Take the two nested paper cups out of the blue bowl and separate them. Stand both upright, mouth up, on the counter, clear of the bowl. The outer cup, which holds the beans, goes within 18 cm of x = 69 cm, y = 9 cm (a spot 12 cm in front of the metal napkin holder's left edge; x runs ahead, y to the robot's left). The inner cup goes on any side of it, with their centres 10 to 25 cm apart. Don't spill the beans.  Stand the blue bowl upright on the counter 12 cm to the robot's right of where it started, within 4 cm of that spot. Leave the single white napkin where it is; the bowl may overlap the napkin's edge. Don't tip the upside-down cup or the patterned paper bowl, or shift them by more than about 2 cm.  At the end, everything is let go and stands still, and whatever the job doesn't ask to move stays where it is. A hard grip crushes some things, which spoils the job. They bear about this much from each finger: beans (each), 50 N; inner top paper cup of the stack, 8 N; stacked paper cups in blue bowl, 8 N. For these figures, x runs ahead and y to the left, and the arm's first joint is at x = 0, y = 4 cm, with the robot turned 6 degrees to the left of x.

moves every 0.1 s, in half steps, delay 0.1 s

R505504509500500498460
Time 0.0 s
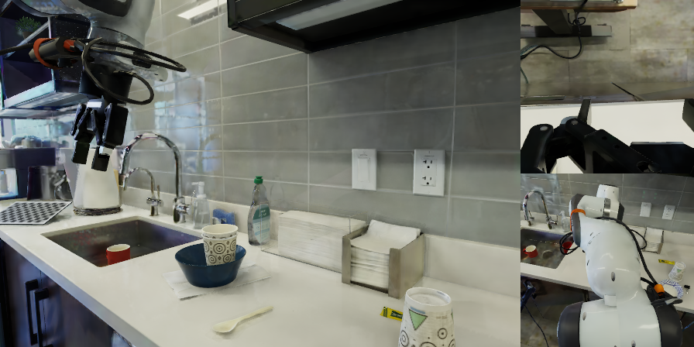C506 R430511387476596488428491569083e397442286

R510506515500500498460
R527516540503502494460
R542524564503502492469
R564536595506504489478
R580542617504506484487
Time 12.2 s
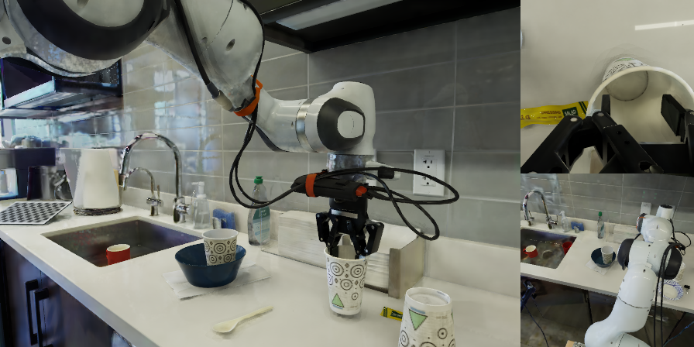C506 R543563410497600499433499574048e456467335

R510514503501500494491
R510512503503500494493
R510512503503500494500
R506512501
R500500500500500500500
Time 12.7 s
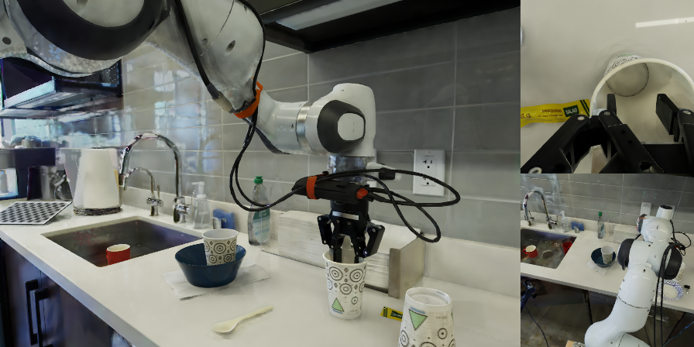C506 R544565410499600500433499575040e456467335

R500500500
R500496502
R500496502
R500496502
R500496502
R500496502
R500488502
R500478502
R500454500
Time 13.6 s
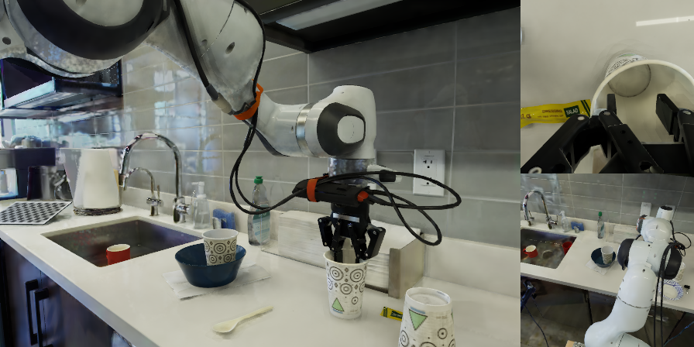C506 R544564410499600501433499574040e456466335

R498430498
R494402497
R490380497
R473386505
R458402513
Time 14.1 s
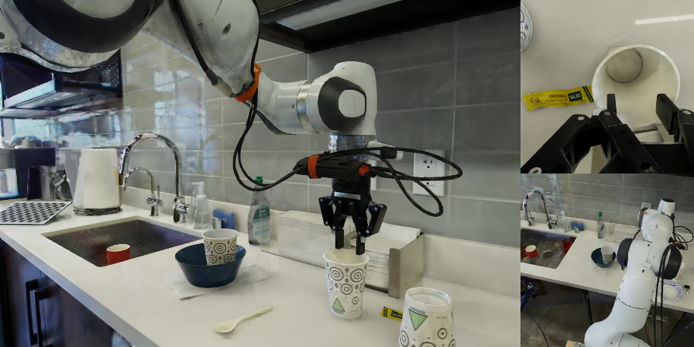C506 R544550411499600501433499574040e454465335

R428436529
R406462542498502500500
R382482553
R366494557496506499500
R360496556496506499500
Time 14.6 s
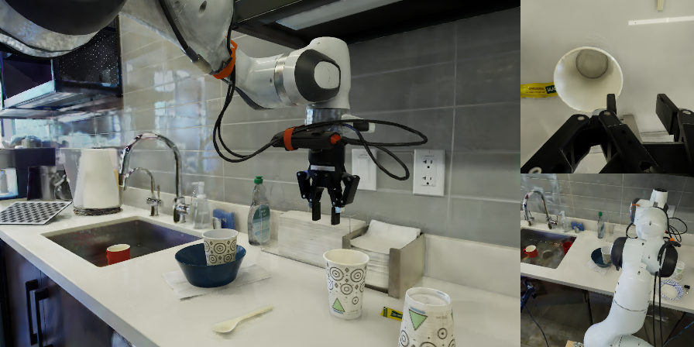C506 R529541422498600501431498573040e447460335

R362496555498506498500
R366496553499506496500
R370496552499506494500
R373496550499506494500
R374498552497506494500
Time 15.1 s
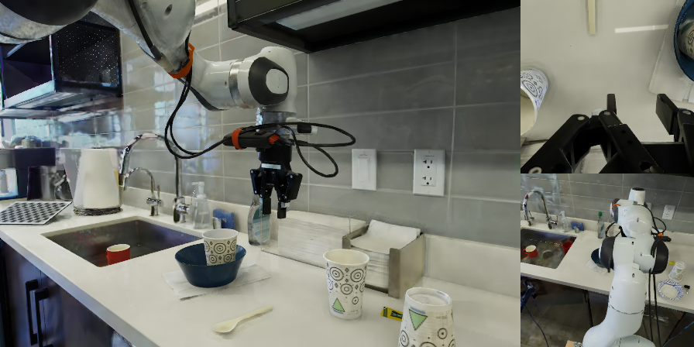C506 R503541436496600501432497573040e439457337

R378498551497504492500
R382498551497504492500
R402498542497504492500
R417496536499506492500
R447496519499506490500
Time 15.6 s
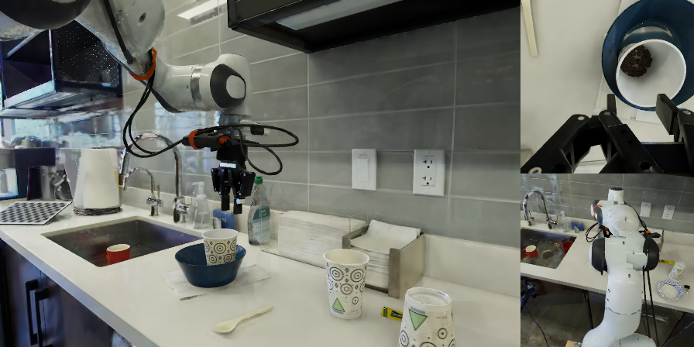C506 R480541448496600500431497573040e433456340

R468498510499506490500
R490498499499506492500
R501498494499504492500
R507498491499504492500
R507498491499504492500
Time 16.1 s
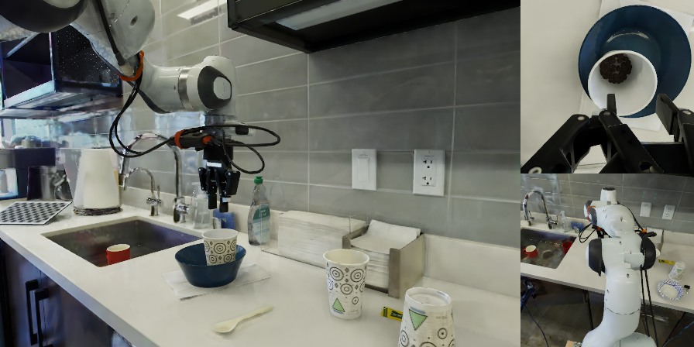C506 R475541451496600500432497573040e432456341

R507498491499504492500
R507498491499504492500
R505498491499504494500
R501498492
R501498492
R501498494
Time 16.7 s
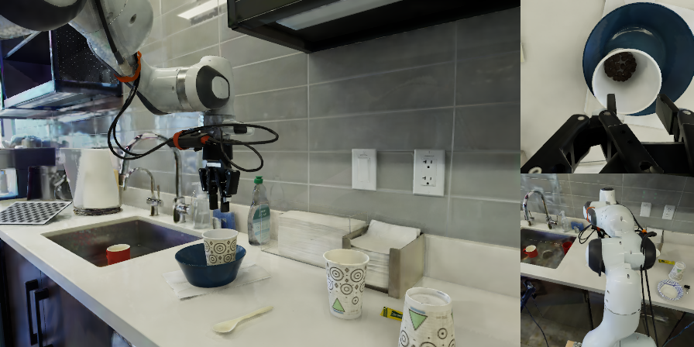C506 R476540450500600499433500574040e431456340

hold
hold
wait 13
R499516504
R499530504
R499558504
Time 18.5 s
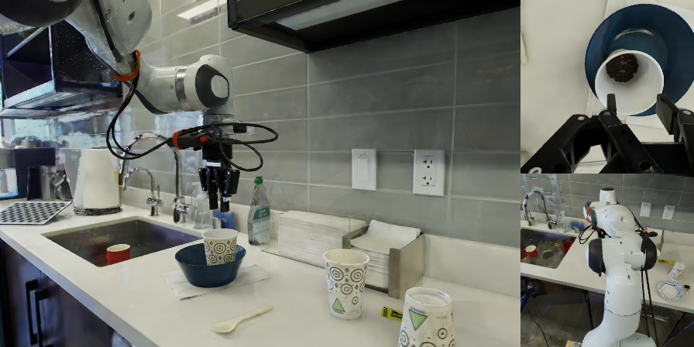C506 R476541450500600500433500575040e431455340

R499584504
R500580502
R502582500500500500510
R504578501500500498510
R504562499500500498507
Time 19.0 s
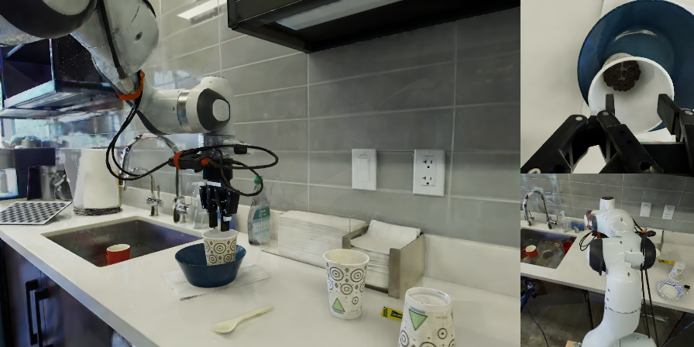C506 R475556451499600500433499574050e433458342

R506546497
R507532495
R507524495
R505522495
R505520493
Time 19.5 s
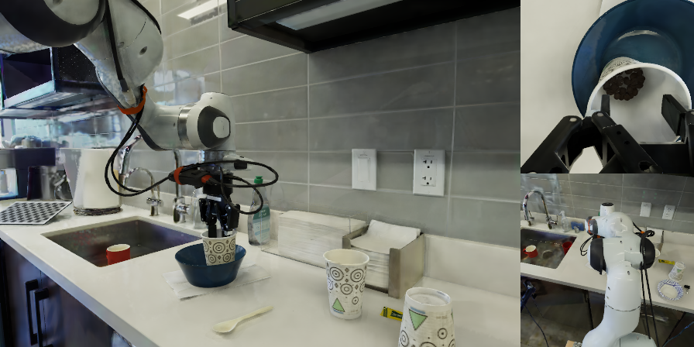C506 R475562450499600500433499574050e434459343

R503520492
R503520492
R501520492
R501518490
R503516490
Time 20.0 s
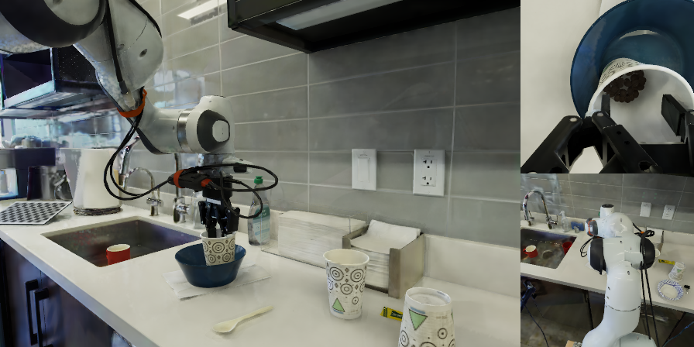C506 R475563451499600501433499574049e434459343

R503514490
R505496493
R508478497
R508448497
R508422497
R507390495
R503372490
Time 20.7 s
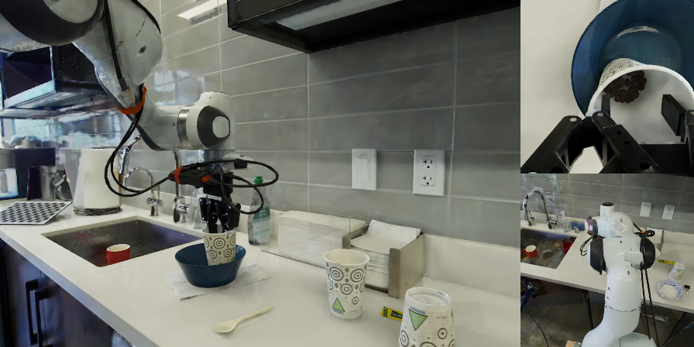C506 R476555451500600502433499574049e433457342

R499384490
R497406492
R495444493
R493470495496500503500
R493486495496500503500
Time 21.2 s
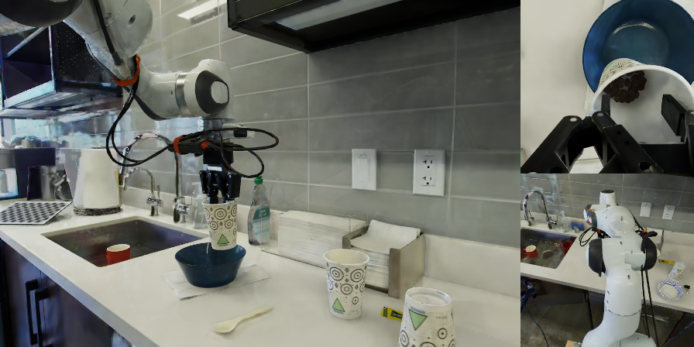C506 R477542451501600502433499574049e431455339

R493490495496500503500
R493490495496500503500
R493490495496500503500
R494488499
R496490501
